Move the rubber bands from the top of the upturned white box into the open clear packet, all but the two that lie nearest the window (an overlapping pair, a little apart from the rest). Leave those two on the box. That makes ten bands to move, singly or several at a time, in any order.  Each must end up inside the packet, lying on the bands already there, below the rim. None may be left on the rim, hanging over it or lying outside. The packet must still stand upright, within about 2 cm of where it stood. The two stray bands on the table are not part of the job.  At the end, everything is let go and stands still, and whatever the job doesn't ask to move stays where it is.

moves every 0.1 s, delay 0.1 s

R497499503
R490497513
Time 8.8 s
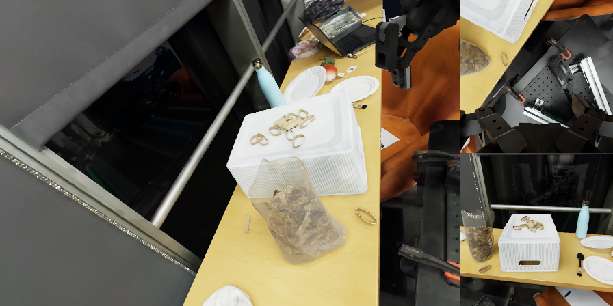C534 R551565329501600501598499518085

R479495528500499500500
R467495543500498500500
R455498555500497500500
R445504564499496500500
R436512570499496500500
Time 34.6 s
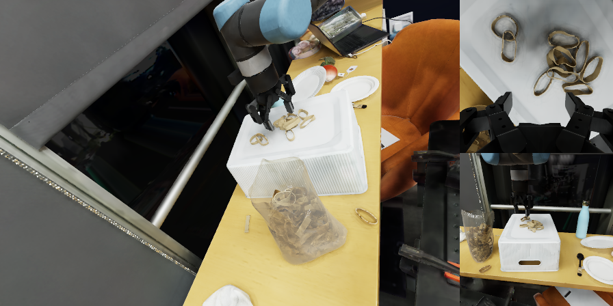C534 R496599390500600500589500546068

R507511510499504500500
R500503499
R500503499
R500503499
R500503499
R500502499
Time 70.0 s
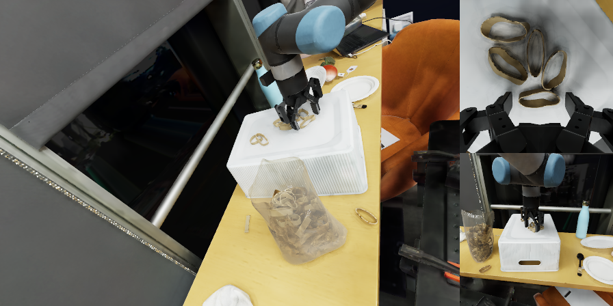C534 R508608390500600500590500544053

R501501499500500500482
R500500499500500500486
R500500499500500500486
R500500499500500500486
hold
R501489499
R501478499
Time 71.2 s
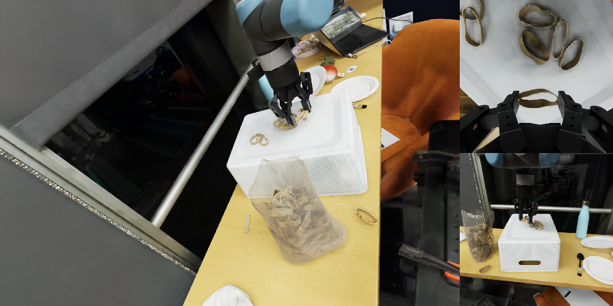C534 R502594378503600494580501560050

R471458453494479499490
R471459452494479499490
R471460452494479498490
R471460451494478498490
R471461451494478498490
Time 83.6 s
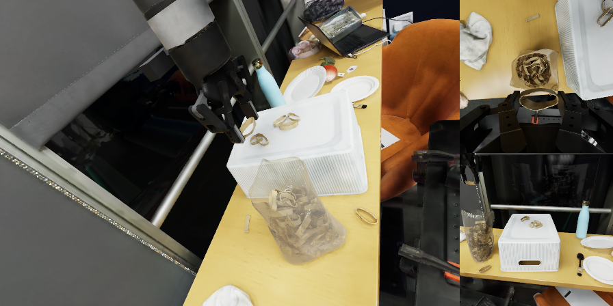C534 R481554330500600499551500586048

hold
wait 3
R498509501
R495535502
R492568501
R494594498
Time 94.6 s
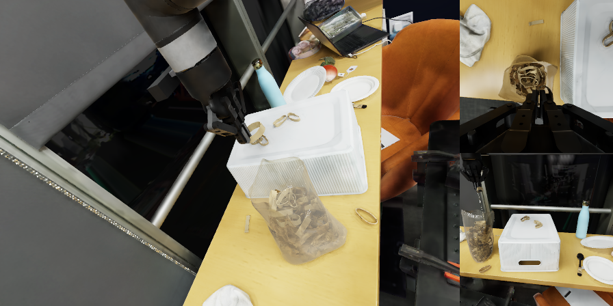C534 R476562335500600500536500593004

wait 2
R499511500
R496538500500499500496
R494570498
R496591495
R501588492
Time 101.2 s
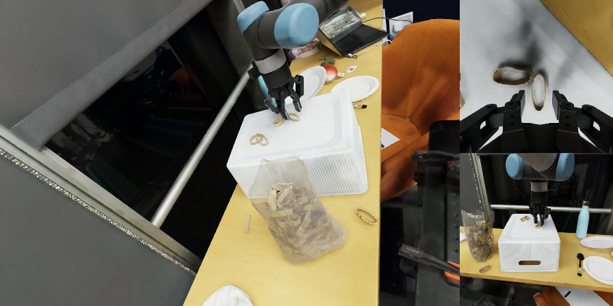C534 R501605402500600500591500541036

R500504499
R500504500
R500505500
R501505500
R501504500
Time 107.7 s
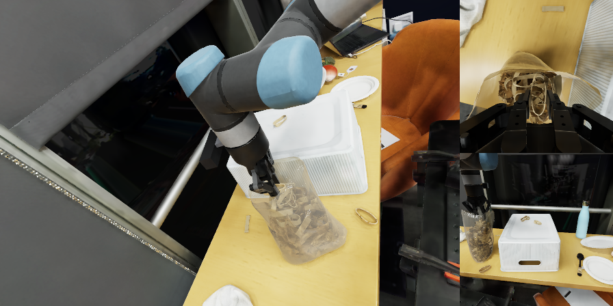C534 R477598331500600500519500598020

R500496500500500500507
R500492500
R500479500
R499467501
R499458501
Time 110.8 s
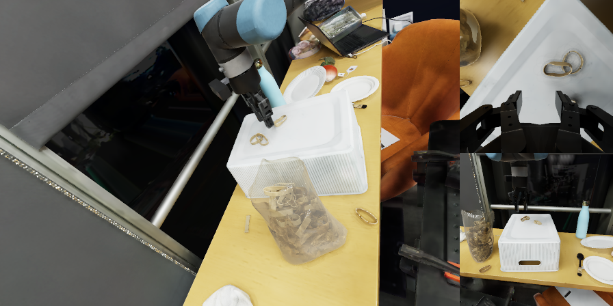C534 R484594391500600500458500591044

R520536553500490499500
R514524534500493499500
R507513516
R502505505
R500503502
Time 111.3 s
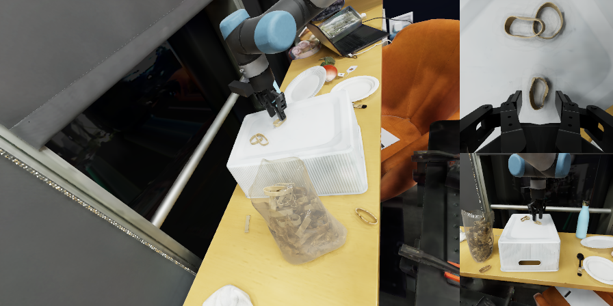C534 R490603405500600500450500586044

R500503502
R501503501
R501503501
R500502501
hold
hold
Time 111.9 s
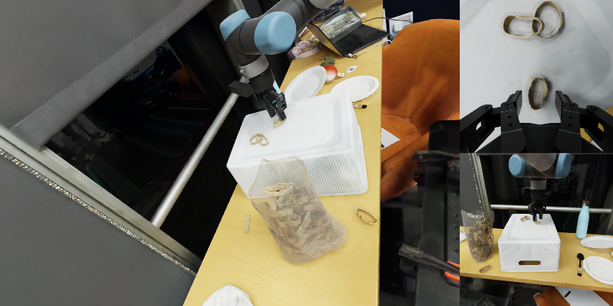C534 R490604405500600500449500586044

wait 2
R501502499500502500500
R501503499500503500500
R501503499500503500500
R500502500
R500503499
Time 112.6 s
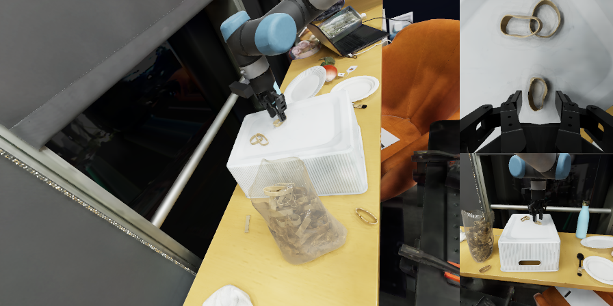C534 R490604405500600500452500588044

R500504499
R500504499
R500504499
R501505499
R501505499
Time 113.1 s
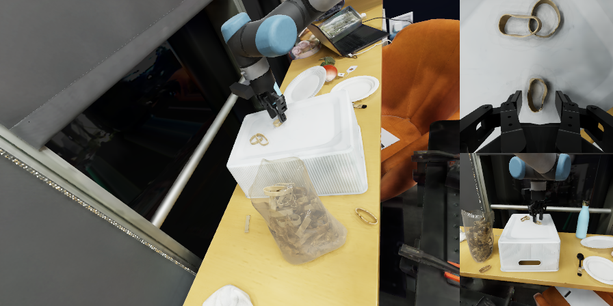C534 R490605405500600500452500588044

R500505499
R500505499
R500505499
R500505499
R500504499
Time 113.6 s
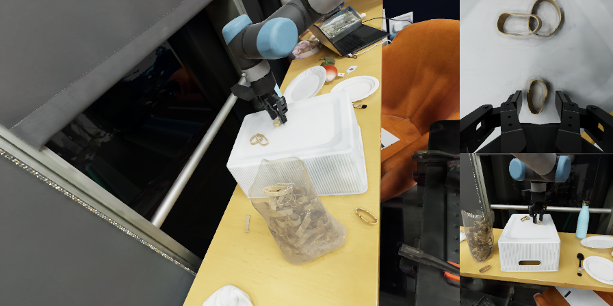C534 R490607405500600500452500588044

R501503499499500500460
R501503498499500500460
R500503498499500500460
R500501499500500500471
R500501499500500500474
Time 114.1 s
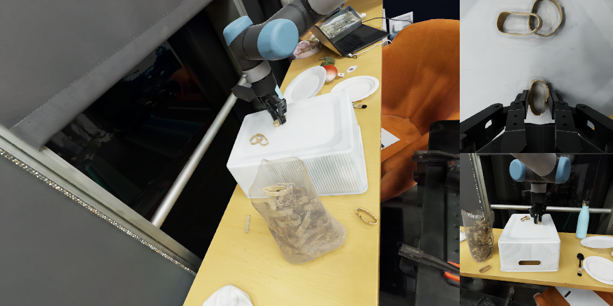C534 R490607405500600500452500588026

R500501499500500500474
R500501499500500500474
hold
R500490499
R500478499
R497469486500504500490
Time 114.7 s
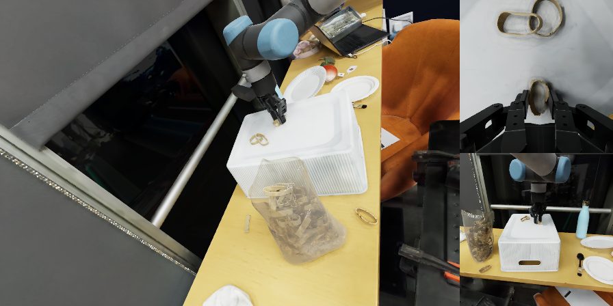C534 R490605405500600500452500588026

R494465473500508500490
R491462456500512500490
R490460450500513501490
R489460444501514501490
R489460444501514501490
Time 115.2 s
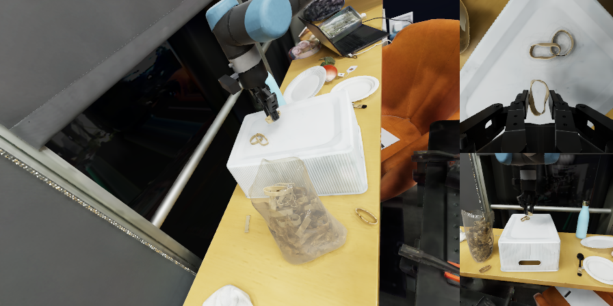C534 R486590388500600500467500595026

R489460443500514500490
R490460443500514500490
R489461443500514500490
R489461443501514500490
R489462443500514501490
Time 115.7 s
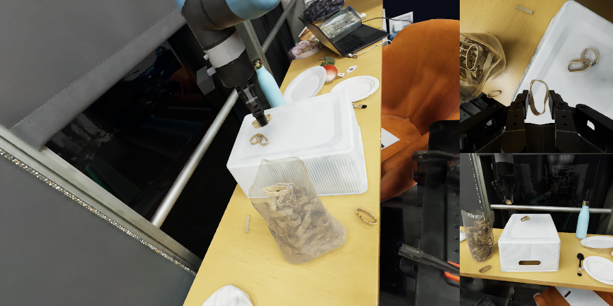C534 R482574363501600500489501599026

R489461443500514501490
R489460443500514501490
R489460443501514500490
R489460443501514501490
R489460443501514501490
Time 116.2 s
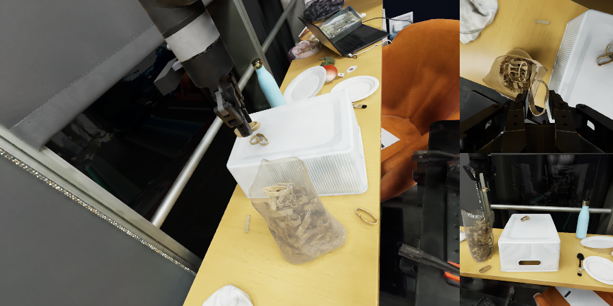C534 R477558337501600500511500599026

R493472464500509501490
R497485484500504501490
R500495499
R500496499
R501496499
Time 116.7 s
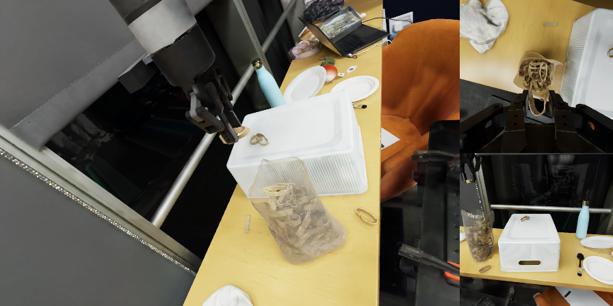C534 R475552328500600500519500598026

R501496499
R500497499
hold
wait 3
R498509500500501500490
R494535501500504500490
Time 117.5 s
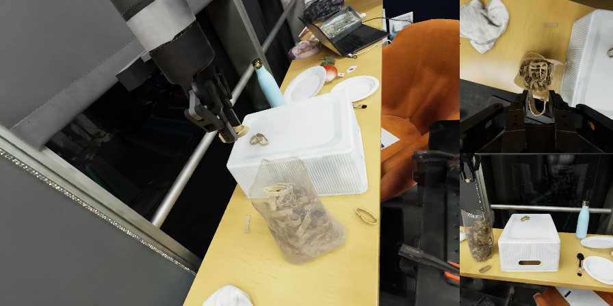C534 R475552328500600500519500598026

R492568500500508500490
R493594497500511499490
R499600492500512499490
R504590489500511499490
R507563490500508499490
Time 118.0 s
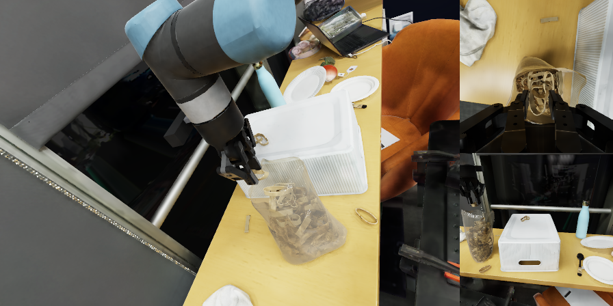C534 R473587326499600500534500594026

R504532495499504499490
R502511498
R501505500
R501505500
R501505500
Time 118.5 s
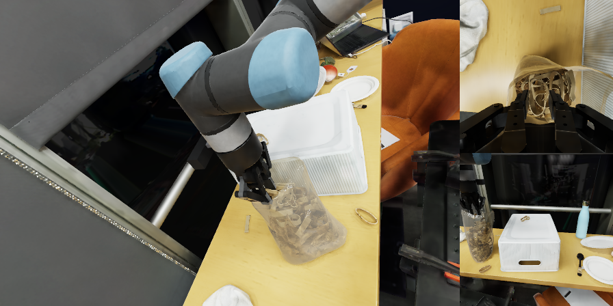C534 R474594325500600500537500593026

R501505500
R501503500
R500502500
hold
hold
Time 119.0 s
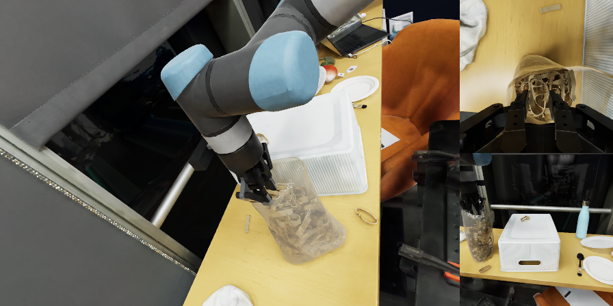C534 R474595325500600499537500593026

R500500500500500500514
R500500500500500500507
R500496500500500500507
R500492500
R500471500
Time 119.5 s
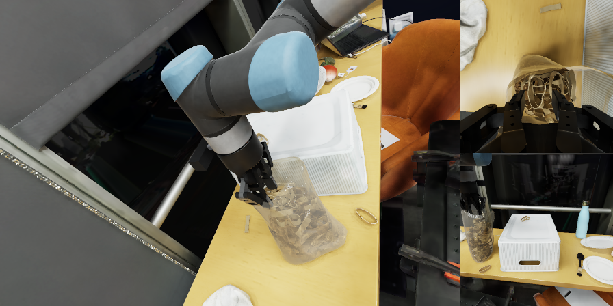C534 R475594325501600499537500593033

R500451500
R501443508
R503450515
R507458529501500501540
R509459536501500501540
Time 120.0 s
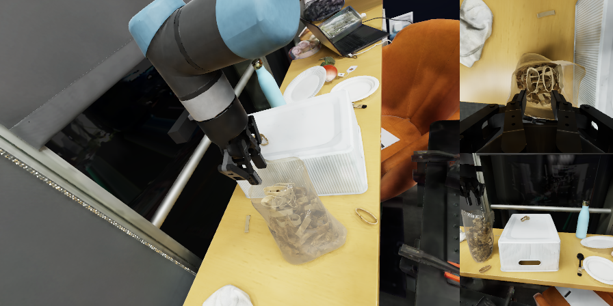C534 R476576329501600499537500593034

R507473527501500501540
R503485512501500501539
R500495501500500501527
R500495501500500501515
R500496500
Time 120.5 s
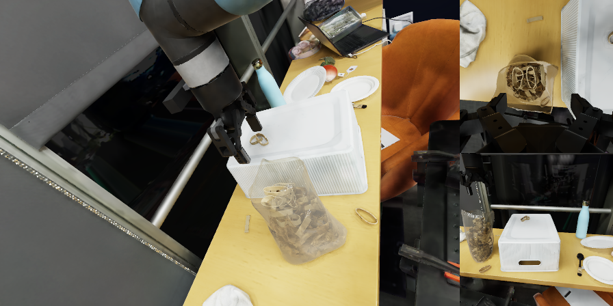C534 R477570336500600499537501593084

R500497500
R500498500
hold
hold
hold
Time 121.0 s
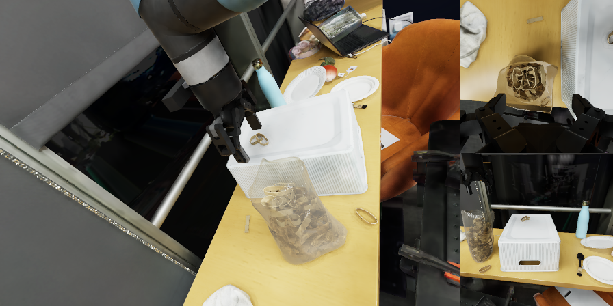C534 R477569336500600500537500593084

hold
hold
hold
hold
hold
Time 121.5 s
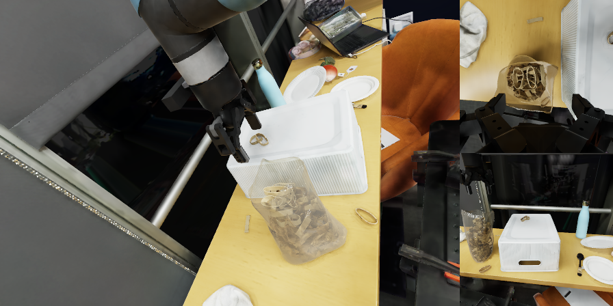C534 R477569336500600500537500593084

hold
hold
hold
hold
hold
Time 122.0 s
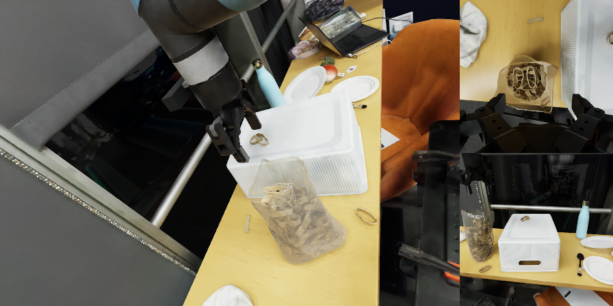C534 R477569336500600500537500593084

done
